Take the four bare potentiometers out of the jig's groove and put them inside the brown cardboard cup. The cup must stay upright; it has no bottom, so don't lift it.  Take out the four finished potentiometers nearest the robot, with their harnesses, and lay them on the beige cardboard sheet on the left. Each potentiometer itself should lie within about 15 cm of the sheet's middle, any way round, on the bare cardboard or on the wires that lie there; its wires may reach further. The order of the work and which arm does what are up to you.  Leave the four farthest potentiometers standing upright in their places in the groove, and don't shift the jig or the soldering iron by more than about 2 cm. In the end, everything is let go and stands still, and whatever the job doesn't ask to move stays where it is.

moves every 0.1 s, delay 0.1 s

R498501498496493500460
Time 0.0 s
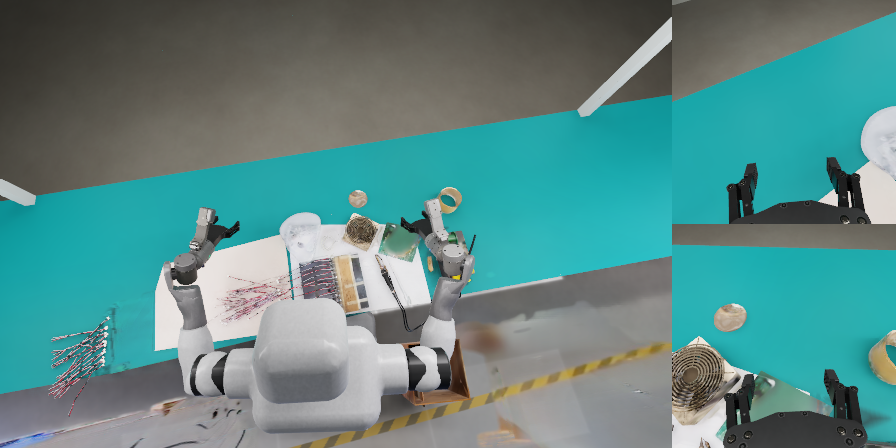C570 R562773359474559576595501532072e567762236 L400772353518558580597501477072e398761227

R495501496493486500460
R498501496492484499460
R497502495491484499468
R497501496492484499480
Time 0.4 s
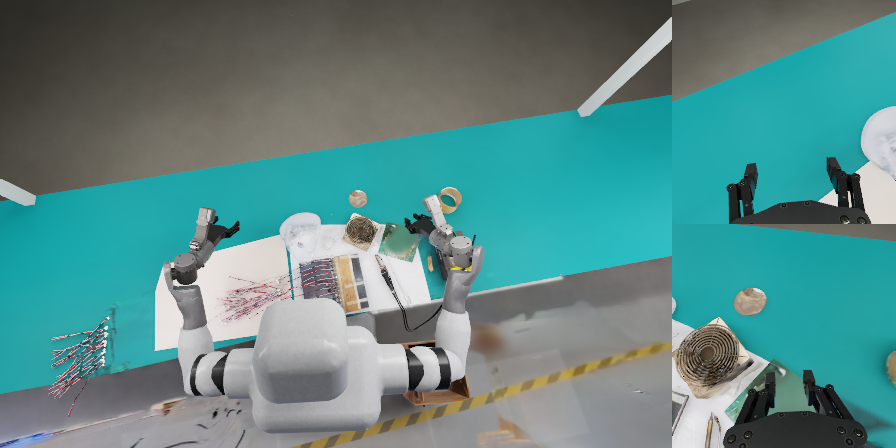C570 R560774356460566563587506549023e579757240 L400772353518558580597501477072e398761227

R496501496492484499491
R496502496492484499500e537467518
R495501496492484499500e536464519
R498503495491485498500
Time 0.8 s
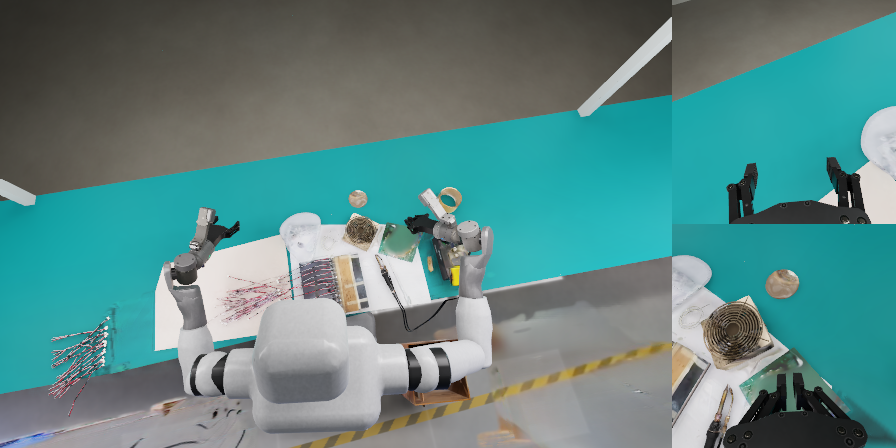C570 R557774354447572544572512568008e593746248 L400772353518558580597501477072e398761227

R495502495492484499500
R493501495493484500500
R493501495493484500500e518463527
R492501495492484500500e519454529
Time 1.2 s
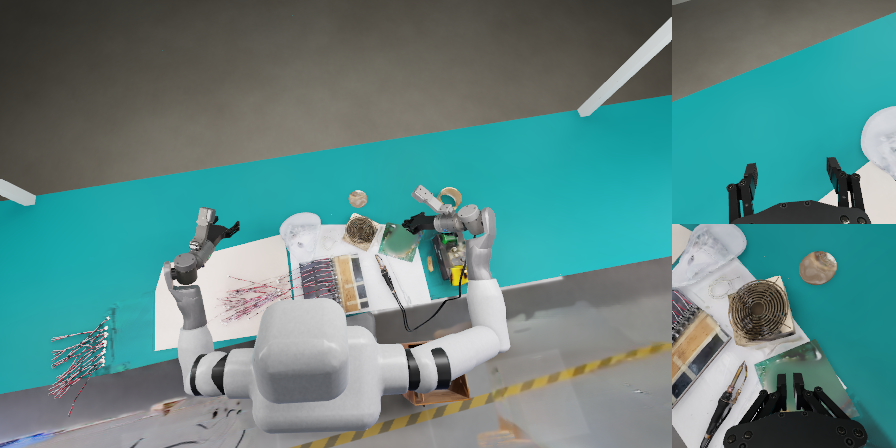C570 R553775350438576521554521582008e600734258 L400772353518558580597501477072e398761227

R495502495492484498500
R490501493493484499500
R487501492494484499500
R481503488496487498500
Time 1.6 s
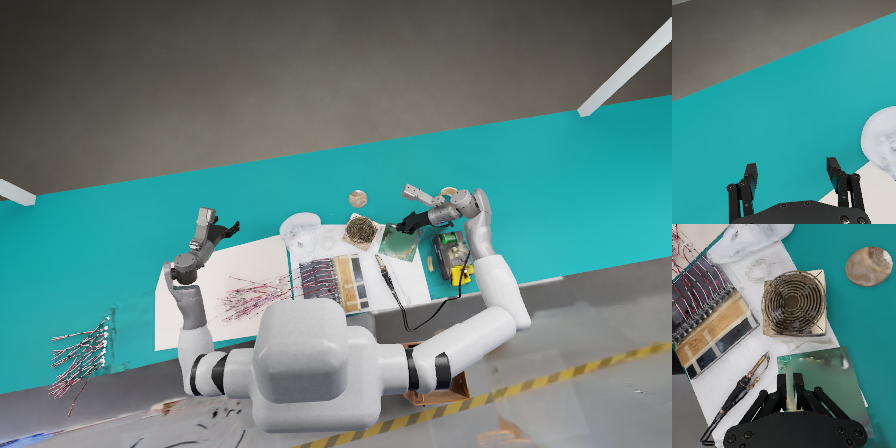C570 R547776346435576497532531589008e604718270 L400772353518558580597501477072e398761227

R476503486498490498500
R474504485498491500500e497493509
R475506483500496498500e503491499
R475507481503501495500
